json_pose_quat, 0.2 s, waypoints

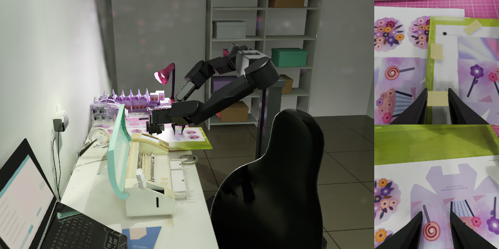R 366 -214 20, 9 73 -68, 100 -7 6, 38. L 509 -183 32, 8 -64 -77, -100 -9 -3, 28. Camera 502 1789 805, -9 -94 -34, -100 9 0
{"right": {"position": [0.366, -0.214, 0.020], "rotation": [0.252, -0.662, -0.633, -0.310], "gripper": 0.038}, "left": {"position": [0.509, -0.183, 0.032], "rotation": [0.220, 0.691, -0.637, 0.261], "gripper": 0.028}}

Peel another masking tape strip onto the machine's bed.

{"right": {"position": [0.362, -0.224, 0.009], "rotation": [0.244, -0.674, -0.632, -0.294]}, "left": {"position": [0.513, -0.187, 0.046], "rotation": [0.234, 0.687, -0.631, 0.275], "gripper": 0.023}}
